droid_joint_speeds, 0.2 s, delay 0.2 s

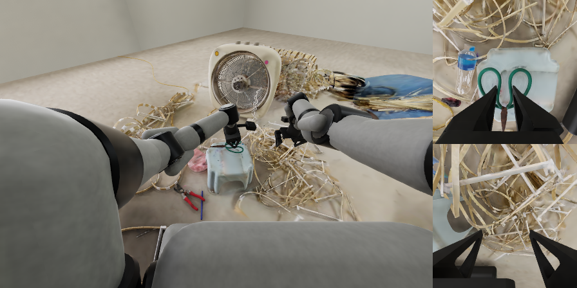R joints -49 -5 28 -29 -48 68 -38, 592 -285 187, 8 0 -100, 3 -100 0, 89. L joints -41 2 -46 -65 -30 44 -72, 585 -26 198, 0 -22 -98, -99 -10 2, 30. Torso joints 11. Base. Camera 65 60 733, 70 0 -72, 0 -100 0

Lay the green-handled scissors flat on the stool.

[0.00, 0.00, 0.00, 0.00, 0.00, 0.00, 0.00, 0.01, 0.07, -0.08, 0.08, 0.23, -0.09, -0.14, 0.09, 0.78, 0.000, 0.000, 0.000, 0.00]
